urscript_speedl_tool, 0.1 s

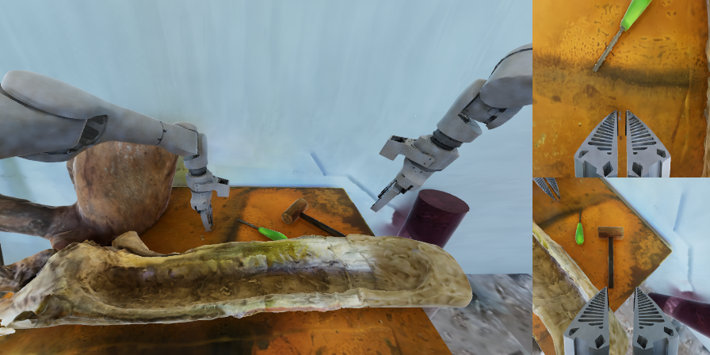R 364 375 499, -17 94 30, 66 -12 74, 59. L -218 547 565, 1 100 -1, 6 -1 -100, 17. Base. Camera 581, 0 50 87, 100 -1 0

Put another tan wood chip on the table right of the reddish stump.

speedl(in_tool([0.000, 0.000, 0.000, 0.00, 0.00, 0.00]), a=5) # right
rq_move(127) # right
speedl(in_tool([0.013, 0.055, -0.177, -0.08, 0.18, 0.34]), a=5) # left
rq_move(217) # left
set_base([0.000, 0.000, 0.00])
